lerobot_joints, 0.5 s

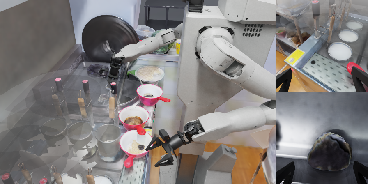R joints -40 -52 60 94 -113 -52 -54, 589 -270 104, 23 3 -97, 10 -100 -1, 89. L joints -59 -3 21 -138 22 13 -14, 237 428 192, 80 47 -38, 50 -86 0, 90. Camera 217 1082 982, 11 -82 -56, -99 -13 0
{"right_j1.pos": -39.5, "right_j2.pos": -52.0, "right_j3.pos": 59.6, "right_j4.pos": 94.5, "right_j5.pos": -113.2, "right_j6.pos": -51.8, "right_j7.pos": -54.0, "right_grip.pos": 99, "left_j1.pos": -58.8, "left_j2.pos": -3.4, "left_j3.pos": 21.4, "left_j4.pos": -138.4, "left_j5.pos": 21.9, "left_j6.pos": 12.9, "left_j7.pos": -14.1, "left_grip.pos": 99}

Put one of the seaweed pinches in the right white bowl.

{"right_j1.pos": -44.5, "right_j2.pos": -52.6, "right_j3.pos": 66.8, "right_j4.pos": 91.7, "right_j5.pos": -111.1, "right_j6.pos": -48.1, "right_j7.pos": -48.7, "right_grip.pos": 99, "left_j1.pos": -58.8, "left_j2.pos": -3.5, "left_j3.pos": 21.4, "left_j4.pos": -138.4, "left_j5.pos": 21.9, "left_j6.pos": 12.9, "left_j7.pos": -14.1, "left_grip.pos": 99}
